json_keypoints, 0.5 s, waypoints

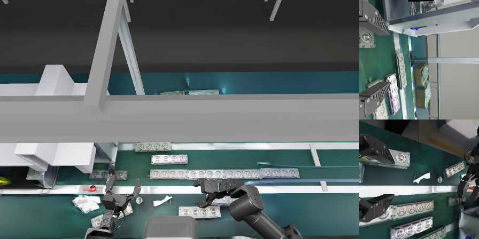R 278 -107 103, -2 60 -80, 100 4 1, 78. L 371 231 121, 95 -16 -28, -16 -99 0, 108. Camera 54 -39 1281, 48 1 -88, 0 -100 -1
{"right": {"points": [280.2, -178.4, 198.9, 229.4, -108.7, 102.3, 326.9, -105.0, 103.0]}, "left": {"points": [257.5, 250.3, 155.1, 360.7, 168.4, 121.3, 381.5, 294.5, 121.0]}}

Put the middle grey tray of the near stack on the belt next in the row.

{"right": {"points": [208.7, -213.5, 166.9, 156.5, -144.1, 70.6, 254.9, -140.2, 70.3]}}
